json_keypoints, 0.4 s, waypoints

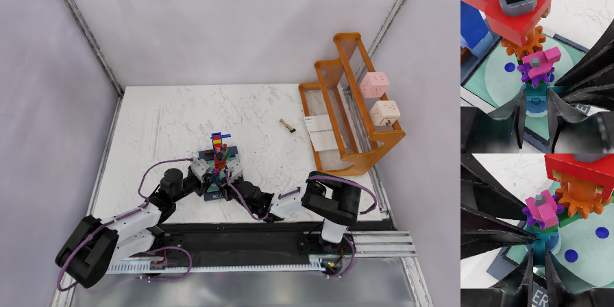R 217 73 69, 71 66 -27, 64 -75 -16, 11. L 233 104 84, 61 -73 -31, -77 -64 -1, 20. Camera -167 28 953, 50 0 -87, -1 -100 -1
{"right": {"points": [132.3, -5.4, 101.7, 207.0, 85.0, 71.7, 227.0, 61.5, 66.9]}, "left": {"points": [159.6, 191.7, 121.0, 217.4, 91.4, 83.6, 248.1, 117.0, 83.9]}}

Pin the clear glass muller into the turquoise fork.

{"right": {"points": [138.0, 0.0, 110.1, 218.9, 85.5, 84.5, 231.4, 70.3, 81.1]}, "left": {"points": [158.7, 189.9, 122.1, 223.2, 95.4, 84.5, 238.6, 108.1, 84.6]}}
